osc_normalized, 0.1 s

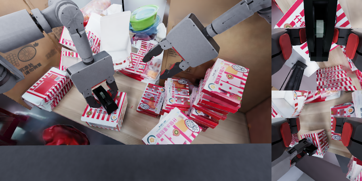R 632 -98 313, 28 50 -82, -41 -71 -57, 106. L 512 183 178, -1 0 -100, 60 -80 -1, 52. Base. Head 0 54. Camera 137 0 801, 58 1 -82, -1 -100 -1

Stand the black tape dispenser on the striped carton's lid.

[0.000, 0.000, 0.000, 0.000, 0.000, 0.000, -1.00, -0.003, -0.001, -0.011, 0.000, 0.000, 0.000, 0.23, 0.000, 0.000, 0.000, 0.000, 0.000]
